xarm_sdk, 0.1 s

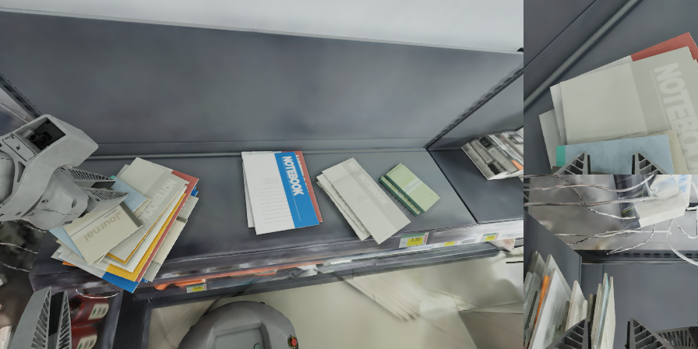R 389 303 114, 96 26 -12, 12 3 99, 27. L 573 241 128, 43 -14 -89, -68 -70 -22, 30. Base. Camera 344 27 531, 51 -19 -84, -15 -98 13
right.set_servo_cartesian([389.2, 302.7, 114.4, 96.9, 0.0, 104.9])
right.set_gripper_position(191)
left.set_servo_cartesian([573.0, 241.1, 127.6, -165.9, -23.6, -50.2])
left.set_gripper_position(216)
base.move(0.0, 0.0, 0.0)

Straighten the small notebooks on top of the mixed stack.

right.set_servo_cartesian([389.1, 302.7, 114.2, 96.9, 0.0, 105.0])
right.set_gripper_position(197)
left.set_servo_cartesian([593.8, 235.6, 127.3, -173.3, -22.1, -36.8])
left.set_gripper_position(265)
